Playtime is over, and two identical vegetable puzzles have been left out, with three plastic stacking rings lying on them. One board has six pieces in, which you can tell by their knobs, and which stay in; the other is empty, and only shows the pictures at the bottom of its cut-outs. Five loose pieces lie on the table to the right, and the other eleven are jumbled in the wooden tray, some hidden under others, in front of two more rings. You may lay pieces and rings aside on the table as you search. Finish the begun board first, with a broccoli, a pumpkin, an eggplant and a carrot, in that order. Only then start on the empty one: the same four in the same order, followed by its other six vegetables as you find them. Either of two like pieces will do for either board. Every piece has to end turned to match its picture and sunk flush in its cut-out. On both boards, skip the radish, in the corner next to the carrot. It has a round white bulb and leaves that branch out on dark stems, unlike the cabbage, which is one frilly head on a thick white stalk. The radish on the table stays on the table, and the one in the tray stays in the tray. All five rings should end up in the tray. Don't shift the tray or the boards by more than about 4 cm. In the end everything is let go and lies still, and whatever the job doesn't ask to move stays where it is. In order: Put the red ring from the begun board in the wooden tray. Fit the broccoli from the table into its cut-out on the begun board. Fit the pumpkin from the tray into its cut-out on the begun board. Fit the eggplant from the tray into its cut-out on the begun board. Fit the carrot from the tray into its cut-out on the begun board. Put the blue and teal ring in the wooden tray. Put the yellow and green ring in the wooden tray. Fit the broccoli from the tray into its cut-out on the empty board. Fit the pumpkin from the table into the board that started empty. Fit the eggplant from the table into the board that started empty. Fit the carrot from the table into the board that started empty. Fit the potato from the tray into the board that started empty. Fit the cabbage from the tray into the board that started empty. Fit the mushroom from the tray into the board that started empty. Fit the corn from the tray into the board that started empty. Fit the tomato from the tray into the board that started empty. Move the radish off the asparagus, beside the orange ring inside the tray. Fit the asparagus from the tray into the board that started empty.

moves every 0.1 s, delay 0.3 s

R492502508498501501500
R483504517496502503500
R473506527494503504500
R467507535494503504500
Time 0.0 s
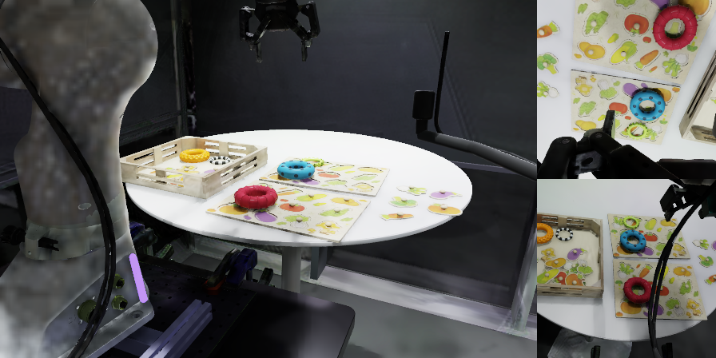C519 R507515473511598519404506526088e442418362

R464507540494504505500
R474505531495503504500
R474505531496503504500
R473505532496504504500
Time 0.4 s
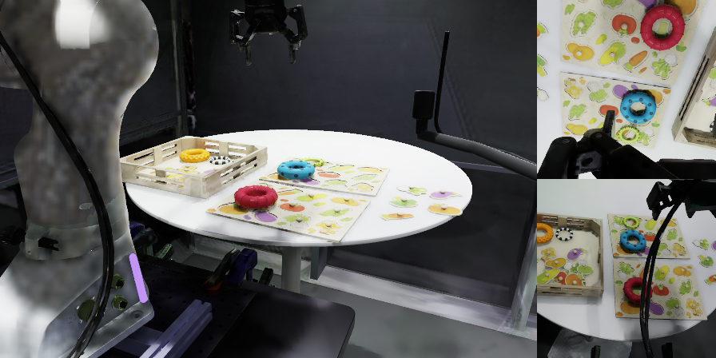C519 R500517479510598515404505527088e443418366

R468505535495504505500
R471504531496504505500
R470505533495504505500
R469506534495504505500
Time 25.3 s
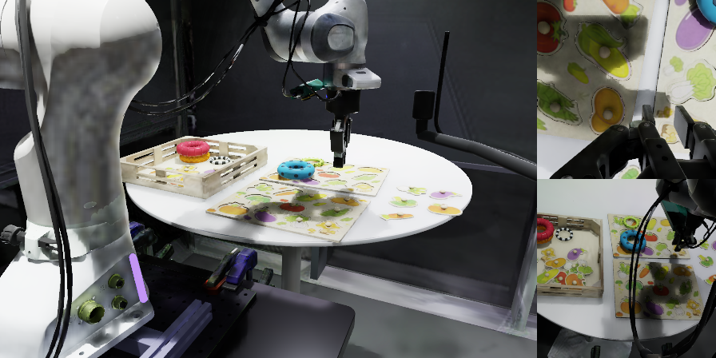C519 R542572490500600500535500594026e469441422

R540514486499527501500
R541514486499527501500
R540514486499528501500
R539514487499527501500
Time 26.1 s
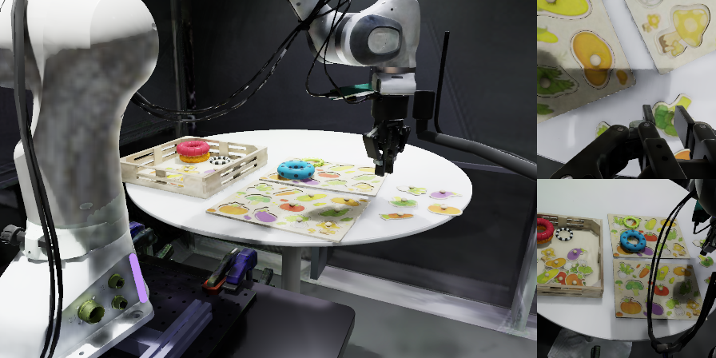C519 R565572477501600501579499562026e477446423

R519513497499513502500
R515513499499509502500
R512515500499508502500
R510518501499507501500
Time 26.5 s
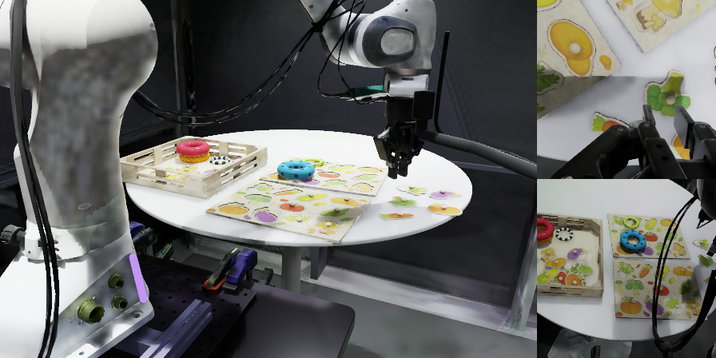C519 R571573475501600501587499549026e480448424

R508520501499507501500
R508521501499506501500
R509521501499506501500
R509519502499506501500
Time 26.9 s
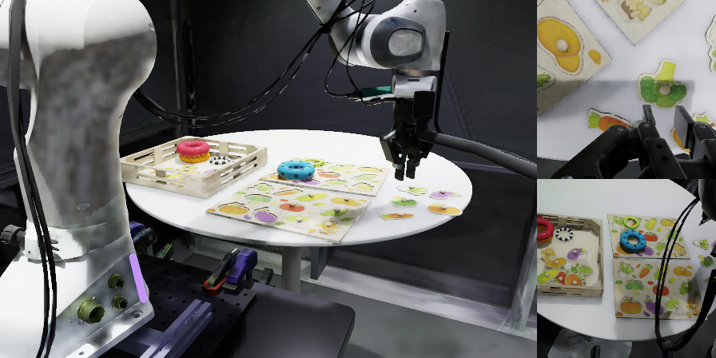C519 R574574473500600500591500542026e481450424

R508517502499504501500
R506514503
R504513504
R503512504
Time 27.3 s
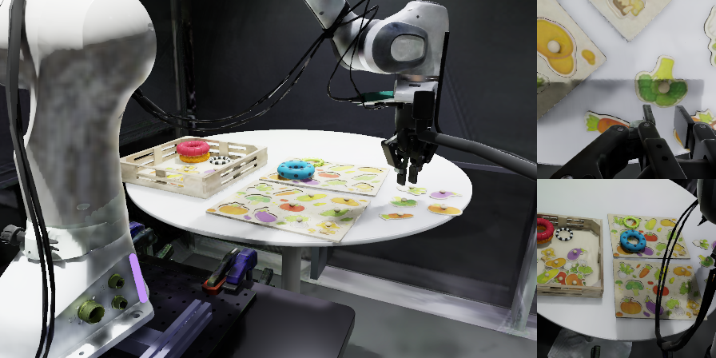C519 R575576472500600500593500538026e482452425

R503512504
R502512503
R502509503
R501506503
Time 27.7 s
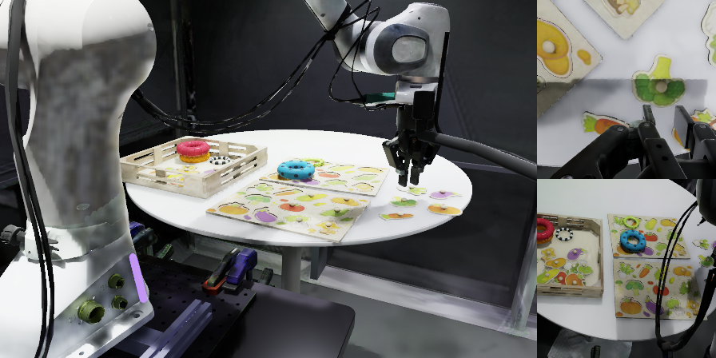C519 R576577472500600500593500537026e483453426

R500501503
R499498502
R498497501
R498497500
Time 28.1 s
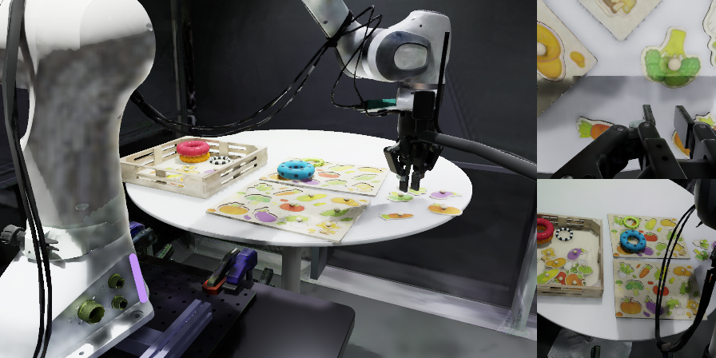C519 R577580473499600499593501536026e484456427

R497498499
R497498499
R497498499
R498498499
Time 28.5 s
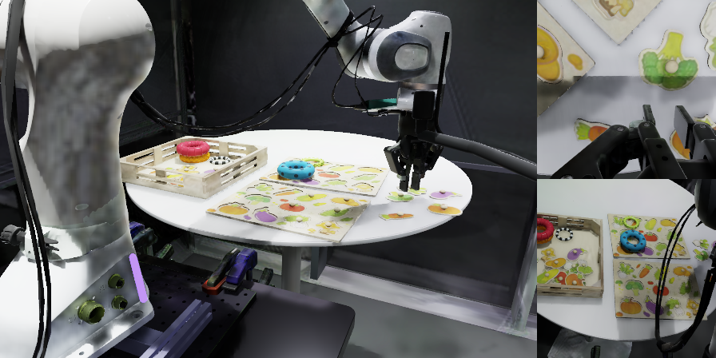C519 R577580474499600499593501536026e485456427

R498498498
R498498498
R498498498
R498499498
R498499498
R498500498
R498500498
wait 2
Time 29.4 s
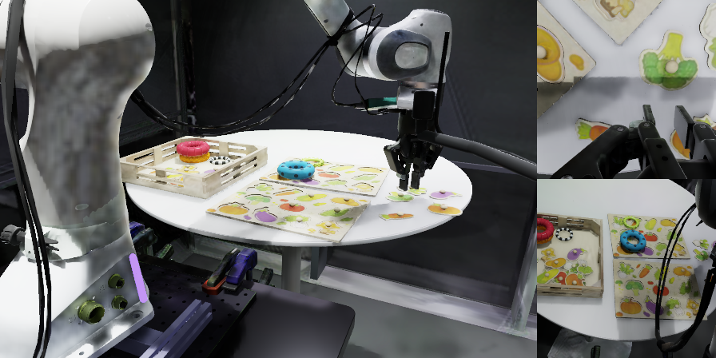C519 R577579474499600499593501536026e485455426

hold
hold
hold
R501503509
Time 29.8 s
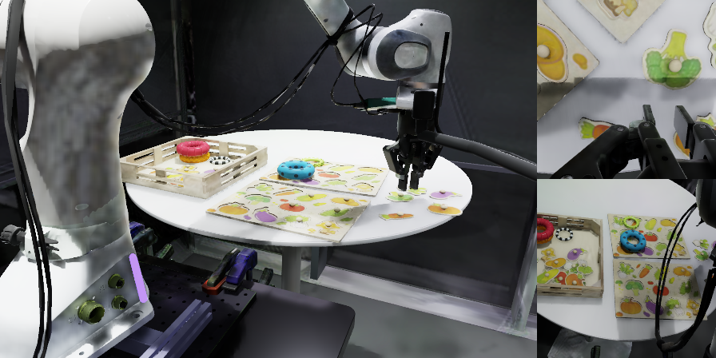C519 R576579473498600499593502536026e484455426

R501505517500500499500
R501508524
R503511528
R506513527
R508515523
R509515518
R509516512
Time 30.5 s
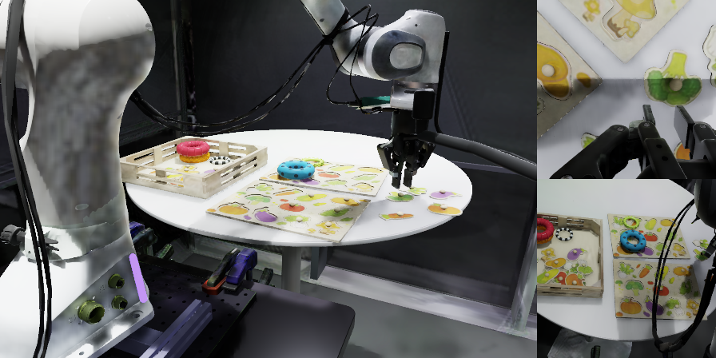C519 R574580479498600501593502536026e484456427

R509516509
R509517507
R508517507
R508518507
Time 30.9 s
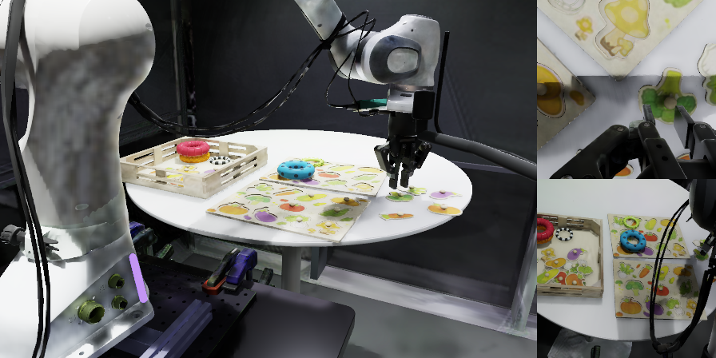C519 R574582482498600501593501536026e485458429

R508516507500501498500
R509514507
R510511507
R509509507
